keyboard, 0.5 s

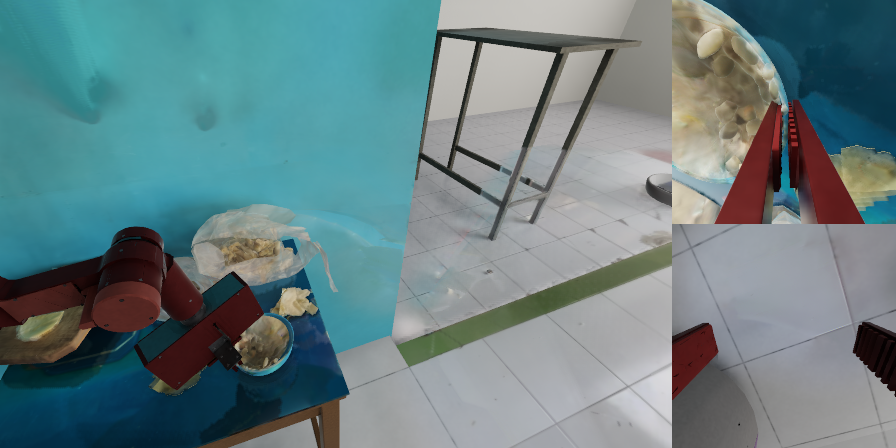R 380 994 53, -3 97 23, 100 3 1, 92. L -182 518 320, 15 98 14, -69 20 -69, 3. Base. Camera 567, 0 58 82, 100 1 0

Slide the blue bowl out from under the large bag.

L> d12 s6 e5 z23
